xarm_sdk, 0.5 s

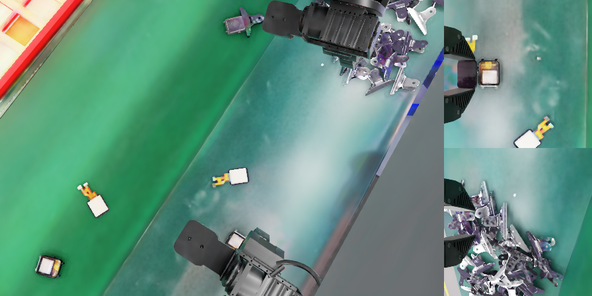R 315 -316 100, -23 -50 -84, 23 -86 45, 35. L 287 138 57, -1 -1 -100, 0 -100 1, 41. Camera 366 102 707, 10 -16 -98, -84 -54 0
right.set_servo_cartesian([314.8, -316.0, 100.1, 151.6, 18.2, 5.4])
right.set_gripper_position(273)
left.set_servo_cartesian([287.2, 137.8, 56.7, 179.7, 0.5, 0.0])
left.set_gripper_position(321)

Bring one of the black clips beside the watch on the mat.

right.set_servo_cartesian([313.6, -319.2, 96.6, 151.6, 18.4, 5.5])
right.set_gripper_position(267)
left.set_servo_cartesian([287.6, 139.6, 53.4, 179.8, 0.3, 0.1])
left.set_gripper_position(297)
